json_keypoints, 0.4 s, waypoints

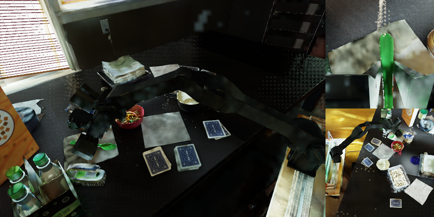R 590 298 30, 56 33 -76, 52 -85 1, 16. Camera 96 477 503, 50 -61 -61, -80 -60 -6
{"arm": {"points": [523.0, 258.1, 121.9, 580.1, 313.1, 30.1, 599.1, 282.0, 30.5]}}

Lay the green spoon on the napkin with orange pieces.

{"arm": {"points": [522.6, 257.7, 121.6, 576.7, 318.3, 29.9, 602.3, 276.3, 30.5]}}
